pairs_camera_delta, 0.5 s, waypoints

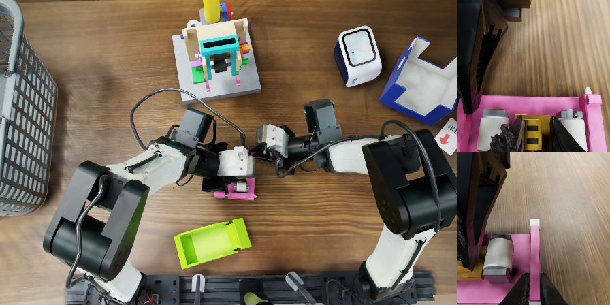R 62 4 920, -86 10 50, 7 -95 31, 9. L 29 53 891, 72 25 65, -5 95 -31, 18. Camera 903, 0 -29 -96

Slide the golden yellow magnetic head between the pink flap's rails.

R: position x=+0 y=+0 z=+0 rotation rx=+0.7 ry=+0.0 rz=+0.1 grip=-9 | L: position x=-26 y=-10 z=-20 rotation rx=+1.5 ry=-1.2 rz=-0.2 grip=+1
